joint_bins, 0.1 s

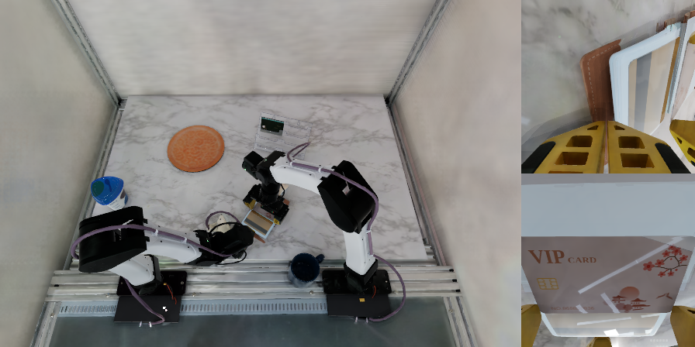R joints 46 113 78 -58 -14 76, 214 -29 29, -20 13 -97, -53 -85 0, 85. L joints -73 87 25 12 -23 -114, 151 15 13, 52 -45 -72, 55 -47 69, 0. Camera -173 -10 954, 51 -1 -86, -1 -100 1

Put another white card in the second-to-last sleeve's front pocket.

128 128 128 128 128 128 225 128 128 128 128 128 128 0
